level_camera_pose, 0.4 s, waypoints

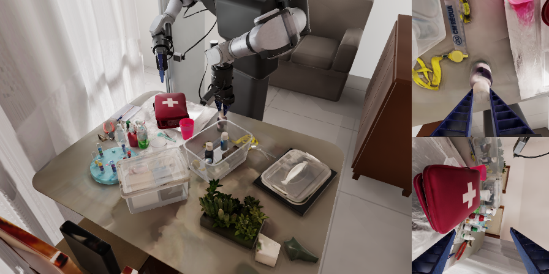R -206 640 1230, 18 38 -91, 7 -92 -37, 89. L 77 722 1036, 1 100 0, -70 1 71, 26. Camera 818, 0 64 77, 100 -1 0
R448660557518538409507408463089 L519680509501600500430501571026

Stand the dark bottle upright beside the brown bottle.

R448660557518538409507408463090 L519681509500600500430500571042
